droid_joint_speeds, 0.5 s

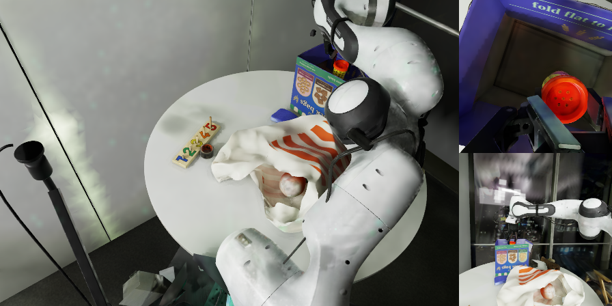R joints 155 -57 -118 -57 -53 102 -150, 798 77 223, 18 -4 -98, -10 -99 2, 50. Camera -213 -4 868, 60 28 -75, 44 -90 2

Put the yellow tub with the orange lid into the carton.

[0.06, -0.31, -0.02, 0.08, -0.21, 0.18, 0.02, 0.88]
